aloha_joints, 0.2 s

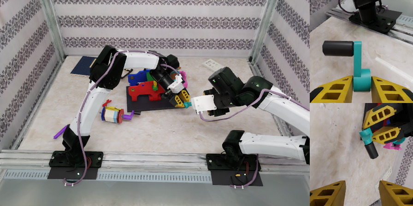R joints 57 30 44 -63 21 -62, 143 -202 185, 63 29 -72, 69 23 69, 37. L joints -46 129 103 -57 62 97, 211 -123 116, -58 -66 -48, -63 74 -24, 17. Camera -534 -14 820, 73 2 -69, 2 -100 0
[-0.806, 2.243, 1.804, -0.990, 1.074, 1.700, 0.18, 0.987, 0.531, 0.761, -1.108, 0.365, -1.085, 0.40]

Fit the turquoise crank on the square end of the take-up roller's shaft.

[-0.807, 2.250, 1.803, -1.003, 1.092, 1.701, 0.00, 1.116, 0.540, 0.705, -1.047, 0.465, -1.204, 0.38]
